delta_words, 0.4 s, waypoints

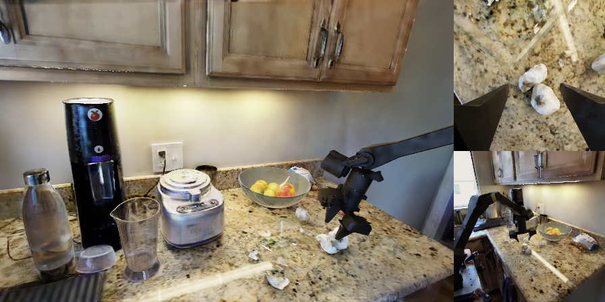R 341 415 574, -22 98 5, 1 -5 100, 69. Camera 502, 2 31 95, 100 -5 0

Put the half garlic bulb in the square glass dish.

R left 5 down 62 away 1 tipnear 3 ccw 5 tipright 5 open 1
